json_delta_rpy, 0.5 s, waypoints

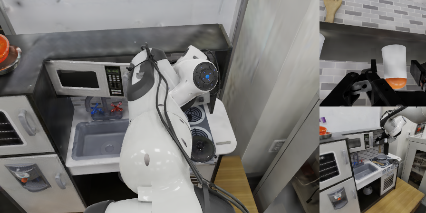R 844 -160 236, 77 10 -63, -12 99 0, 56. Camera 142 0 858, 66 -13 -74, -18 -98 0

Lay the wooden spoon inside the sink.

{"arm": {"position": {"x": -37.9, "y": -2.9, "z": 7.5}, "rotation": {"roll": 0.1, "pitch": 0.6, "yaw": 0.0}, "grip": 0.62}}
